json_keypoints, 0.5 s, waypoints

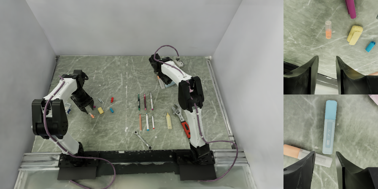R 475 -204 77, 37 -59 -72, -86 -51 -2, 36. L 259 277 85, 0 1 -100, 66 -75 -1, 30. Camera -179 18 968, 52 -4 -85, -3 -100 3
{"right": {"points": [431.1, -132.9, 163.2, 499.5, -189.5, 77.8, 451.1, -218.1, 76.5]}, "left": {"points": [259.4, 275.7, 205.0, 276.1, 257.8, 84.8, 242.7, 295.6, 85.1]}}

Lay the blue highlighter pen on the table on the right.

{"right": {"points": [447.2, -141.6, 138.7, 508.6, -205.8, 53.2, 457.3, -229.9, 53.3]}, "left": {"points": [259.6, 275.9, 205.0, 276.4, 257.4, 84.8, 242.4, 296.1, 85.1]}}
